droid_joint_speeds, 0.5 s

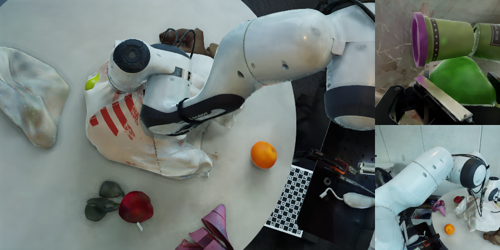R joints 12 62 2 -78 -5 153 39, 751 188 30, 22 5 -97, 37 92 13, 76. Camera 472 361 1045, 7 -16 -98, -91 -41 0

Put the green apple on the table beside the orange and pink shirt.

[0.00, -0.11, 0.00, -0.08, 0.00, -0.03, 0.01, 0.60]
